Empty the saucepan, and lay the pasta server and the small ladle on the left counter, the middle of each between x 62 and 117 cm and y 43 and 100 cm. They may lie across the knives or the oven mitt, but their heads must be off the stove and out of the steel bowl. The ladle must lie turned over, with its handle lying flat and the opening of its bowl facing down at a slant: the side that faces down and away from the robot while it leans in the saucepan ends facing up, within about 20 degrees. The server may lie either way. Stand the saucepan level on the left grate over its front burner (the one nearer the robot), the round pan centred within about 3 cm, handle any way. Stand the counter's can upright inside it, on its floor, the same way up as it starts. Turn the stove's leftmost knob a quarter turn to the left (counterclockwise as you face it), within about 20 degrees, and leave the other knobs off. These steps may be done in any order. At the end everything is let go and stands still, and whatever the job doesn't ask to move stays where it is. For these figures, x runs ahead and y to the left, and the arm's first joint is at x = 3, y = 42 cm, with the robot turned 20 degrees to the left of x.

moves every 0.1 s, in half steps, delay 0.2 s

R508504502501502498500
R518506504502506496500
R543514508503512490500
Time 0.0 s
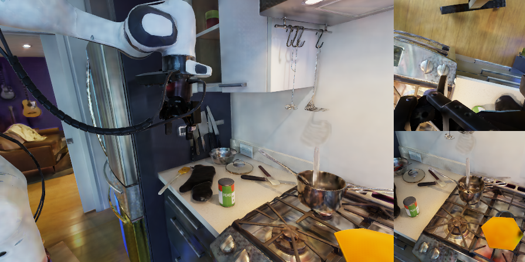C513 R484539384491599493429499570087e387469329

R568524511503520486500
R588532512503526484492
R598536510503528481492
R602536510503528481494
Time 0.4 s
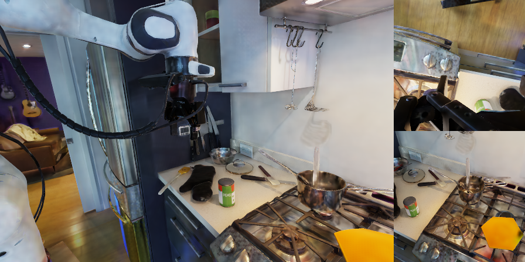C513 R489541386495600495432500573086e388469330

R604532511503530481500
R604530511503530479500
R608528511502530479500
R586516507501524485500
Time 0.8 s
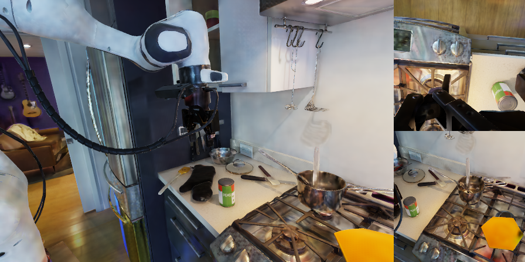C513 R502547388503600498442504582079e393468335

R586516507501524485491
R594516508502526483491
R605520509502528479494
R587516505499522484500
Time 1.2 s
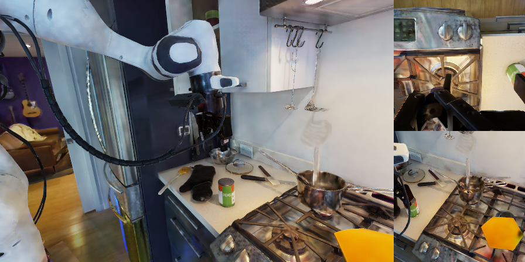C513 R513551391511599499453506588073e398469339

R589520506499522484496
R596518509500524482500
R606520510501528480500
R588516508501522485500
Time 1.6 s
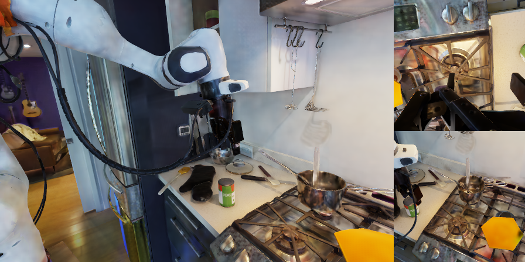C513 R524555392519598499463508593068e404469343

R592520508501524485496
R598520508502526483500
R609522509502528479500
R590516507500522482500
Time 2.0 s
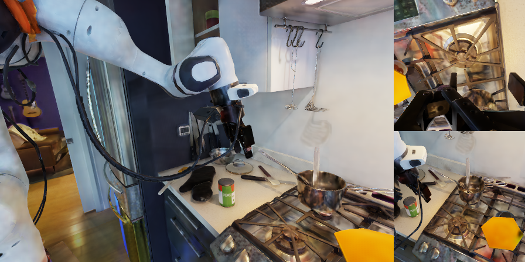C513 R535558394526597499474508596063e410471348

R592520508500522482495
R598520510502524483495
R608520511503528479500
R590516507502522483500
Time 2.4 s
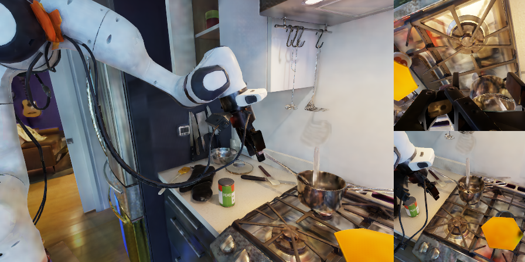C513 R546562396534594497485508599058e417474353

R594518508500524482500
R599520511501524480500
R609520514502528479500
R592516512502522483500
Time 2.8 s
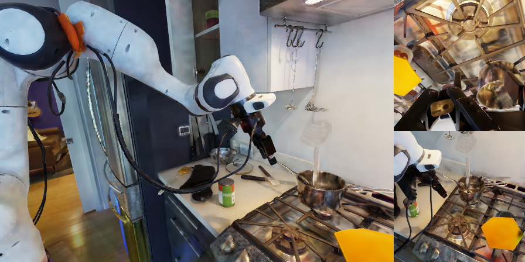C513 R557566398540591495497507600056e424477357

R595520516502522483492
R598520517501522480492
R608522520502526479494
R590518517500520482500
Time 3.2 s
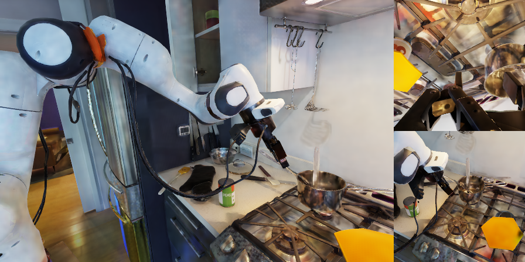C513 R568570399546589492509504599051e431483363

R592524521499518484500
R595526524499516484500
R603530526500518482500
R585522522498512486500
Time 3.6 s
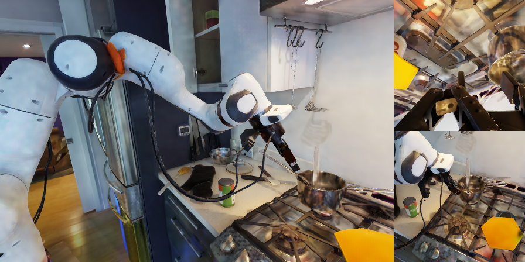C513 R579574401550586489519502598048e438490368

R585530526497510487500
R584534528499508488500
R584534528500508491500
R573530523501506494500
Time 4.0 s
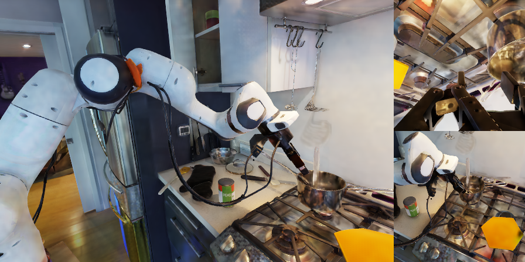C513 R588579404554583485524501597048e445499373

R566528519500506496500
R556524517501506498500
R548520517
R541516516
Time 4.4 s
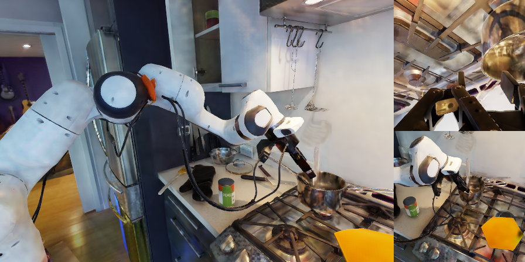C513 R596585407556581484526501597048e451508376

R536514513
R530512511
R529512510
R526512511
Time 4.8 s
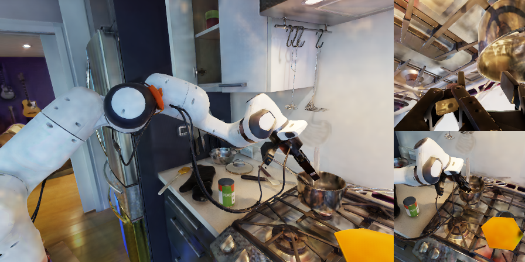C513 R600588409557581483527501596048e454515377

R526512511
R522508509
R517504506
R513500504
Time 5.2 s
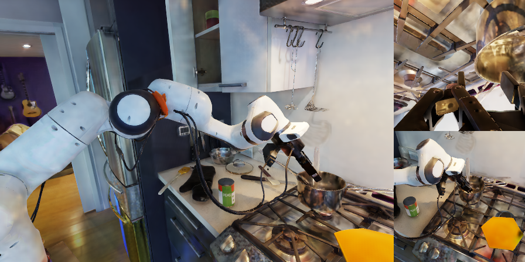C513 R603590410557581483527502596048e456519377

R510498503
R509498504
R507500504
R507498504
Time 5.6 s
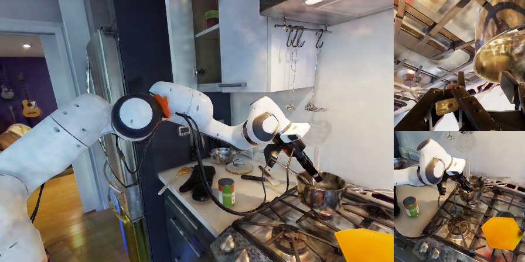C513 R604590410557580483527501596048e457521377

R505500503
R504500502
hold
hold
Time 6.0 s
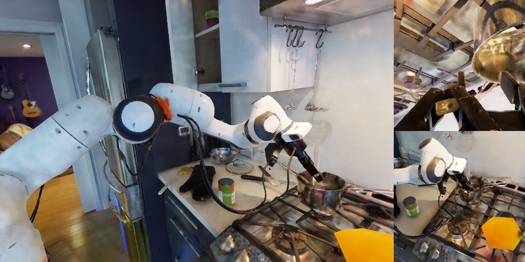C513 R604590411556581483529500596048e458522377

hold
hold
hold
R502504496
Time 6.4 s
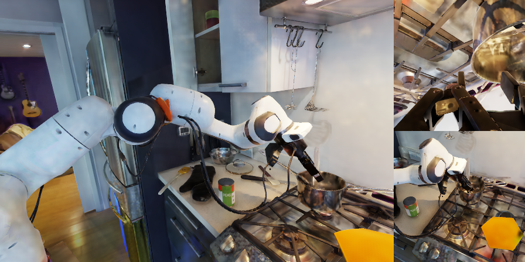C513 R605590411556581484528500596048e459523377

R504510496
R513526491500504500500
R521540488500506500500
R529556487502508501500
R532560489502508501500
